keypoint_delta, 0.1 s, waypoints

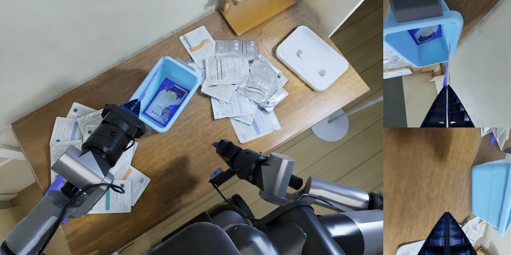R 83 926 139, -50 76 42, -58 -65 49, 0. L -159 758 240, 25 61 75, -84 -25 49, 1. Camera 1009, 0 98 21, 100 0 0

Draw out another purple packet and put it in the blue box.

R501500500499500500499500500 L508589515505503495498500500
